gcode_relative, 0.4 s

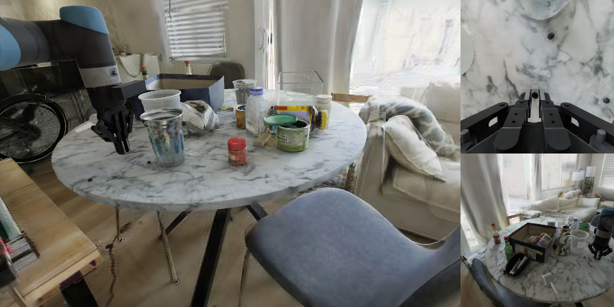R 331 -90 35, 0 0 -100, -89 -45 0, 9. Camera 100 -651 264, 68 58 -45, 62 -78 -6

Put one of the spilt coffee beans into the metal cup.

G91 G1 X1.4 Y-1.1 Z8.0 A0.0 B0.0 C0.0 S0.0
